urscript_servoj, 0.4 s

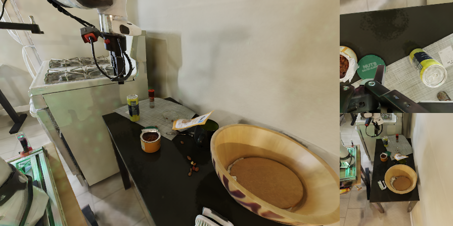R joints 6 -19 13 -144 12 125 26, 395 164 264, -5 10 -99, 27 96 8, 88. Camera 175 -362 447, 60 60 -53, 72 -69 4
servoj([0.1024, -0.3284, 0.2320, -2.5074, 0.2111, 2.1872, 0.4608])
rq_move(0)

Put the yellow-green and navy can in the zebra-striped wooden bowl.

servoj([0.0908, -0.0852, 0.3123, -2.3264, 0.0586, 2.2596, 0.7317])
